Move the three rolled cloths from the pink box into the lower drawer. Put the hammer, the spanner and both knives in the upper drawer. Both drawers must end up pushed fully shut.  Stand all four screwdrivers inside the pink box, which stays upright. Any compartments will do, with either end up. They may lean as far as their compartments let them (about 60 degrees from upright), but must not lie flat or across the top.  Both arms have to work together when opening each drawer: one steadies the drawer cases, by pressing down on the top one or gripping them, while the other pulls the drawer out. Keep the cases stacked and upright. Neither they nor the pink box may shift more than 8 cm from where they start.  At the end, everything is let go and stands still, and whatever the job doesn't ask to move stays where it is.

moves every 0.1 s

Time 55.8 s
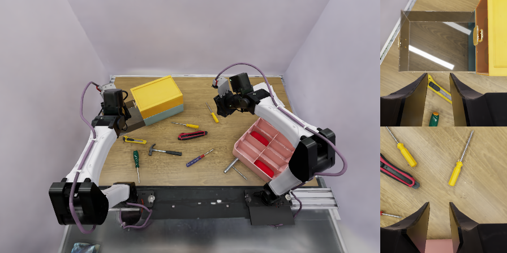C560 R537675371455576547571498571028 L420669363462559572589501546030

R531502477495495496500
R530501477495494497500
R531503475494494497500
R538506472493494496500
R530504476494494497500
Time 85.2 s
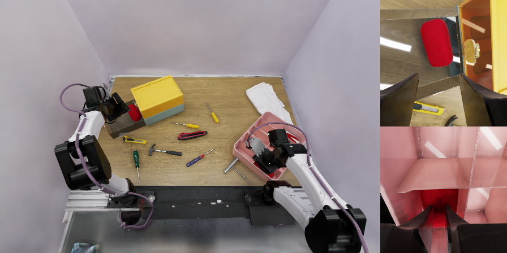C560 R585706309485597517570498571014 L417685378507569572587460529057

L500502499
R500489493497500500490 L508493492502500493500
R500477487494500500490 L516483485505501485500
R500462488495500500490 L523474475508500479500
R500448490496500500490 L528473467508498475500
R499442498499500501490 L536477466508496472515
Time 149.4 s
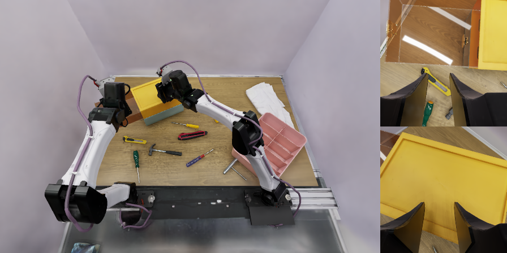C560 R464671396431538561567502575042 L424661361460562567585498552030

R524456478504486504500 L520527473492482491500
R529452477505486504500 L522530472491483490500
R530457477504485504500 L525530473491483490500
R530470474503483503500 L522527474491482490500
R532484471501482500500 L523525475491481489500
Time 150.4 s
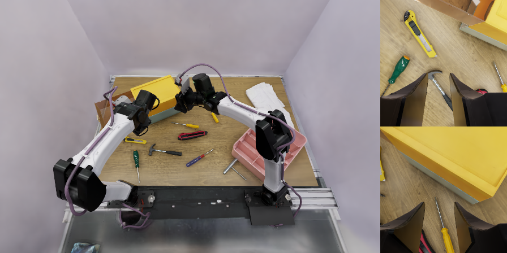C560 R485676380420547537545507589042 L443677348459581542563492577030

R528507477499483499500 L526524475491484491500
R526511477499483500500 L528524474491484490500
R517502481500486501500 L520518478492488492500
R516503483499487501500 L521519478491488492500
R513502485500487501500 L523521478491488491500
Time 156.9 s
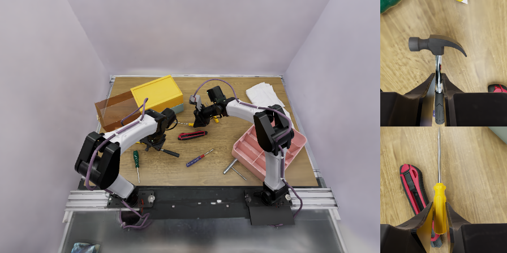C560 R504703368420560503521523595017 L460701333466594507534505594008

R489463516511501506490 L503484506504501498493
R489465516511500506490 L503485506504501498493
R490471515509500506490 L502489504503501498493
R494483511506501504490 L501495502
R498497504
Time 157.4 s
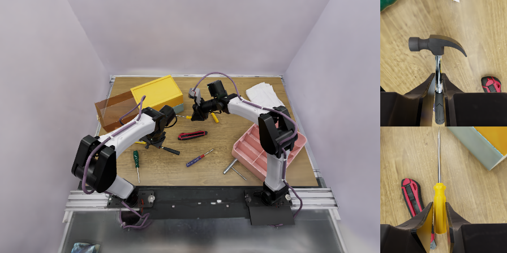C560 R501692373417555509520514597017 L461697334468594511535501594008

R500505499
R501507498
R502507497
R502507497
R502507497
R502507497
R502507497
R502507497
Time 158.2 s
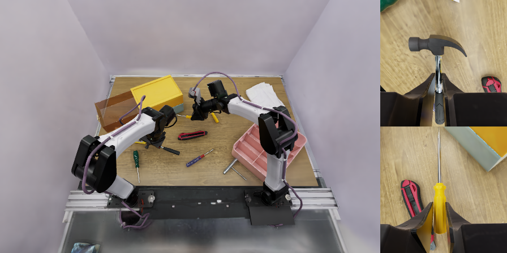C560 R501692373417554510520514597017 L461697334468594511535501594008

R501506497
R501505499
R500503499
R500503499
R500503499
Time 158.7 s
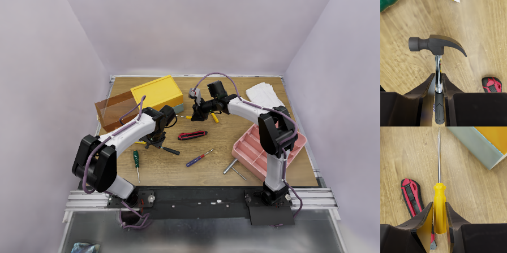C560 R502693373417555509521515597017 L461697334468594510535502594008

R500502499
R500502500
hold
hold
hold
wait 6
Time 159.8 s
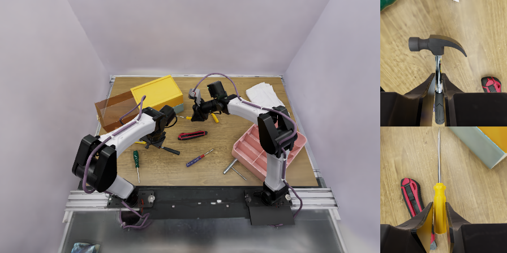C560 R502694373417555509521515597017 L461697334468594511535501594008

hold
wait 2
R512494493498502495490 L491488500500497502493
R525490486497504490490 L483477500500494504493
R529487484497505488490 L479473500500493505493
R536477482500506490490 L473470502501493506493
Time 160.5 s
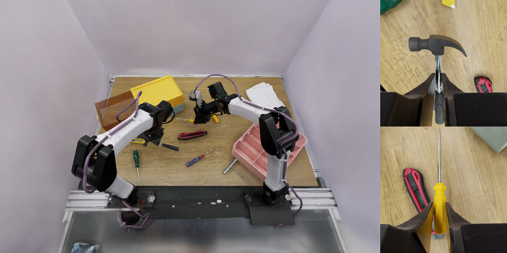C560 R506695369422563508525519595017 L459692337468594510531501595008

R540471480503505492490 L467470504502494507493
R545473478503506492490 L462466508503493507493
R539478485503505494490 L467471506503496507493
R539482485503505493490 L468470506504496507493
R541485482502505493490 L468471506503497507493
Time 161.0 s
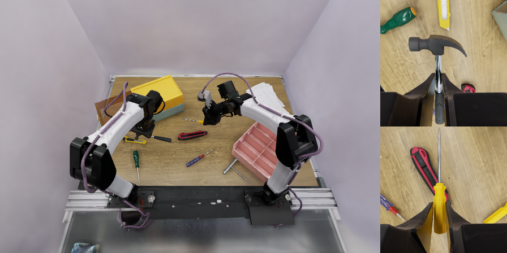C560 R518687362428568513532516593017 L450683342465593509521498598008

R546486477502506492490 L464467510504495506493
R540485481502505493490 L468471508504496506493
R540483482503505493490 L468475509503495506493
R540485481503505493490 L468477510503495506493
R546488476501506491490 L464475516504494505493
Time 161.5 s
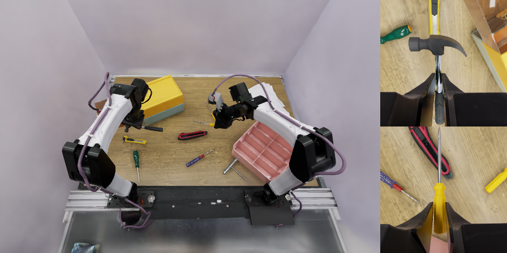C560 R531683355435574519540512591017 L439673349463592512511491599008

R540489479501505492490 L468481514503495505493
R540487479502505492490 L468486514501495505493
R541490477501505492490 L468490515500495504493
R547491473500507490490 L464489519501493503493
R540491477501506492490 L469491516501495503493
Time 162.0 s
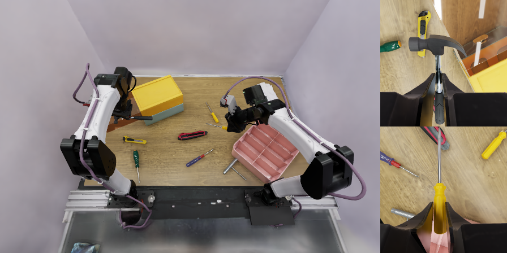C560 R545678348443578525548507587017 L427668357462592512500487599008

R540490477501505491490 L470494517502495502493
R541492475500505490490 L471498519502495501493
R546492473500506489490 L467499525503494500493
R539494476500504491490 L473500522503495499493
R540494474500504490490 L477503522503496498493
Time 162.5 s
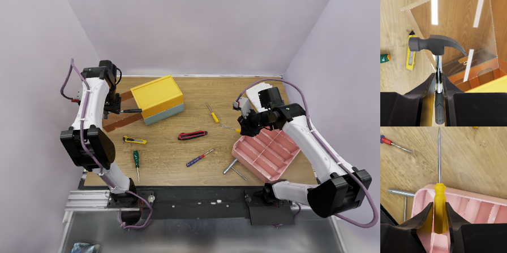C560 R558673342452582531555501584017 L415668364461592509490486599008

R541495474500504490490 L481504521504496498493
R545494471499504489490 L479505523504495498493
R537496475500503491490 L483504519503497499493
R536496475499502490490 L487506515503497499493
R538497474499501490490 L492507511502498499493
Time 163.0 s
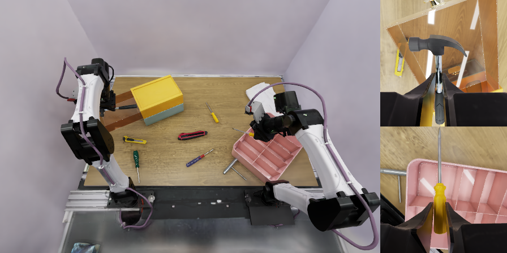C560 R571669335462586534560495580017 L408671369463592507483486597008

R544496472500502488490 L493508510502497499493
R534496477500501491490 L494507509
R533496477501500490490 L496508508501498500493
R536498477500500490490 L498508507
R544497476501501488490 L499510506501499500493
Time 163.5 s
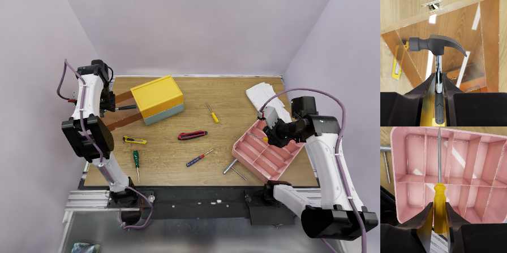C560 R585668328473589537564487576017 L407674371463593505481487597008

R533498480500499491490 L499509505
R532499480500498490490 L500519503497499499493
R534500480500498490490 L500528501495499498493
R540500479500500489490 L500534500493499498493
R542502476500502488490 L500536499493499498493
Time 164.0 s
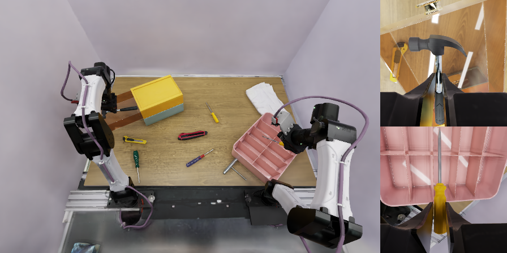C560 R598667323484590540566480572017 L407679372464593502481490598008

R540505474498502488490 L500533498493499498493
R535507476496502489490 L500528498495499498493
R531510479496502489490 L501528496494499498493
R528512484496502489490 L501529495493499498493
R519517492497502491490 L501523495494499498493
